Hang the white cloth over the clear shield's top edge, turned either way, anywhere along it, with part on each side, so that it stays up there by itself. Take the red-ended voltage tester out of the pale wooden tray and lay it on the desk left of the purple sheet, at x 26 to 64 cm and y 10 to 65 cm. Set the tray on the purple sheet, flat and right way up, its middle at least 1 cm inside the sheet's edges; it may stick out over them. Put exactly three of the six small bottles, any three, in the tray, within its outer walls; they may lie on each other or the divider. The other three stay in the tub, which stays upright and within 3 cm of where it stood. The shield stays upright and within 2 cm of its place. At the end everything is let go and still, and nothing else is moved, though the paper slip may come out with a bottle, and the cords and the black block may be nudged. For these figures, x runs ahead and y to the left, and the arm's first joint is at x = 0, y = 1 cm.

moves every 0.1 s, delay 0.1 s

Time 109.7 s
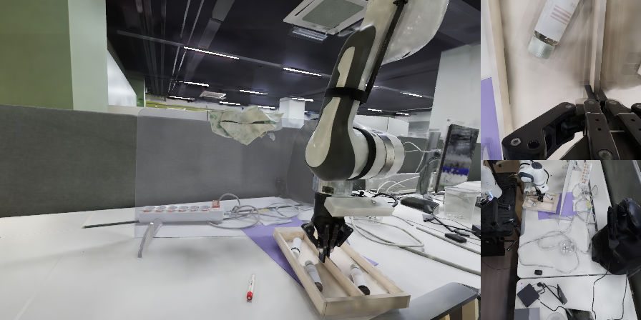C507 R556577366500600499401500487005e569414315

R496512504
R496511504
R496508504500499500524
R495506504500499500524
R495504504500499500522
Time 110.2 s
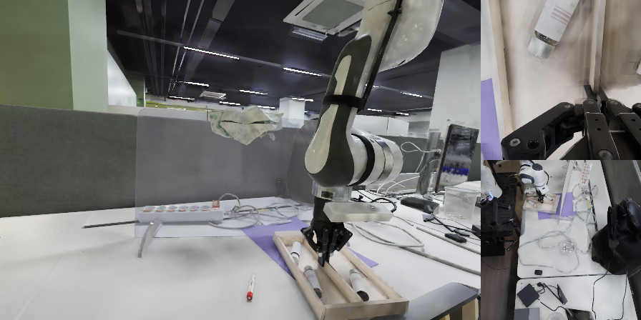C507 R556580367500600499401500487011e568416317

R495504502500499500512
R496505501
R496505500
R497504500
R498503500
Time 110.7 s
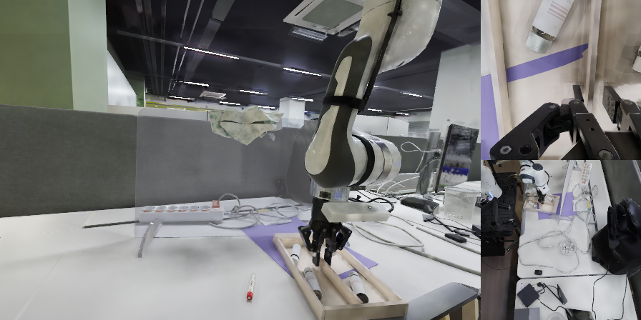C507 R555580367500600500401500486029e568416318

hold
hold
hold
hold
hold
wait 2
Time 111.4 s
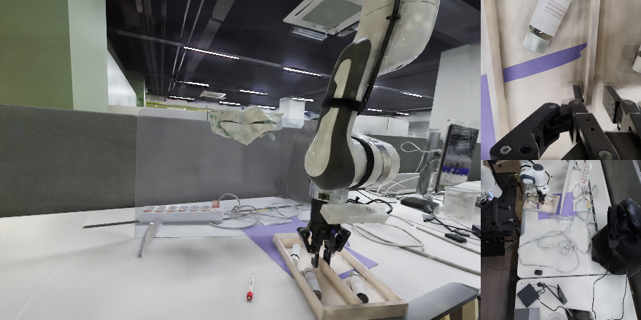C507 R555581368500600500401500486029e568417319

hold
hold
R501487500
R500475500
R502457497
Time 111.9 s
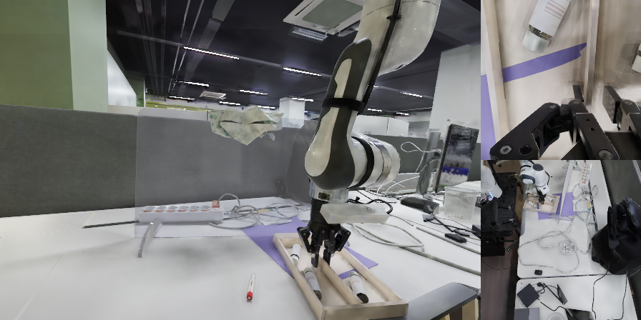C507 R554581368500600500401500486029e568416318

R504442492
R507437485499499499516
R509437479498499499516
R511439473498499499530
R511440469498499499520
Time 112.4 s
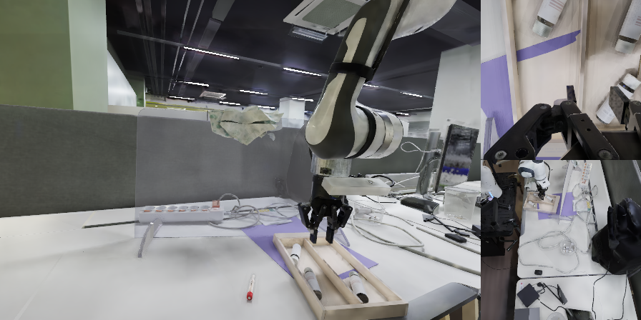C507 R555564369500600501401500487043e571407304

R511439467498499500534
R510438466499498500526
R508444469499498501527
R506450471499498501517
R503466476499498502508
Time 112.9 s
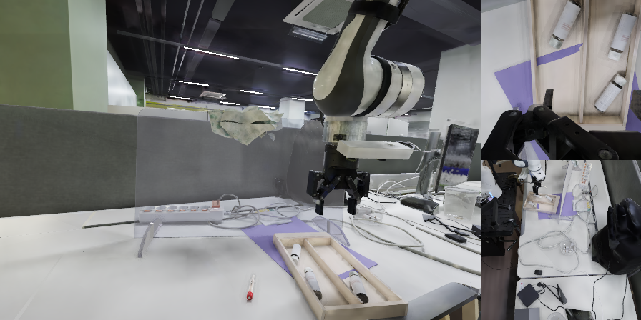C507 R559545363502600501401502488085e573400280

R500480481499498502500
R498490484498498503500
R496496487498498503500
R496497489497498503500
R495496490498498503500
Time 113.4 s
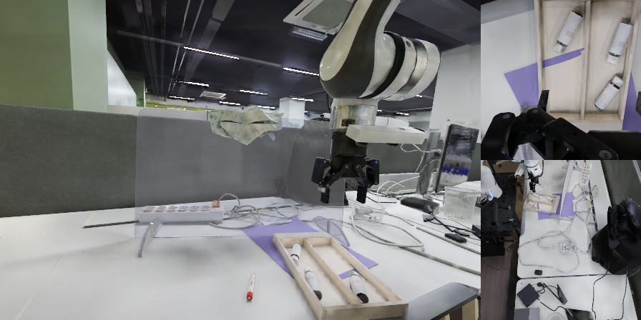C507 R560539360502600501401502487089e573399269

R496496492498499502500
R496496494
R498497497
R499499499
hold
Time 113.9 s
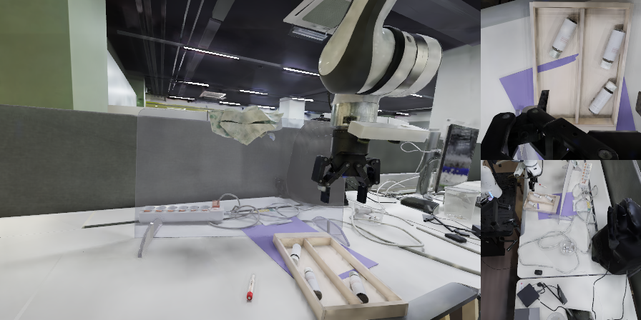C507 R559538357500600499401500486089e573399267

hold
hold
hold
hold
hold
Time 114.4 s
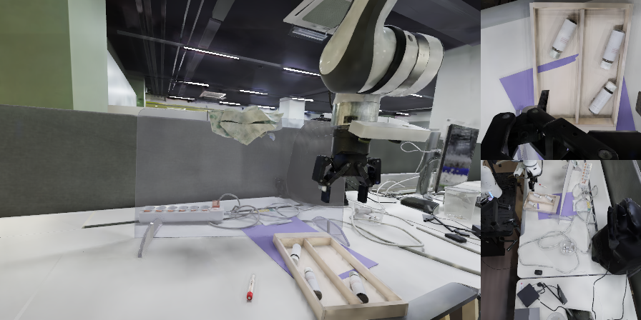C507 R559538357500600499401500486089e573399267

hold
hold
hold
hold
hold
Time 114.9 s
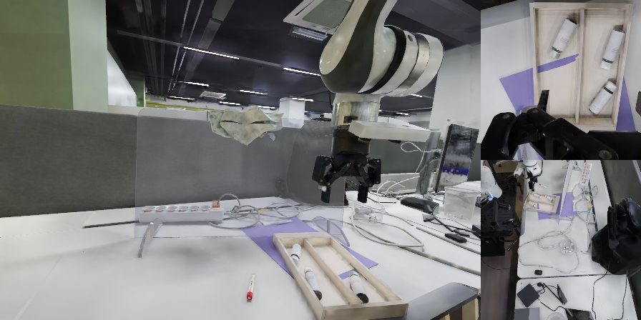C507 R559538357500600499401500486089e573399267

hold
hold
hold
hold
hold
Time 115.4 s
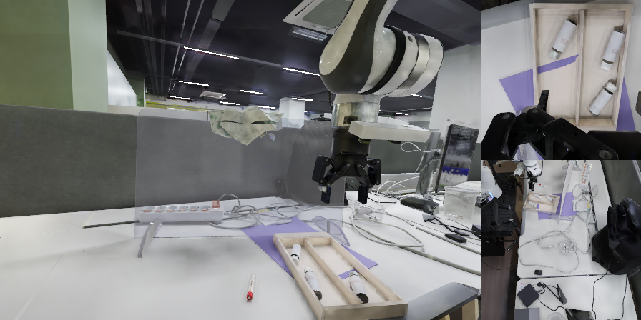C507 R559538357500600499401500486089e573399267

done
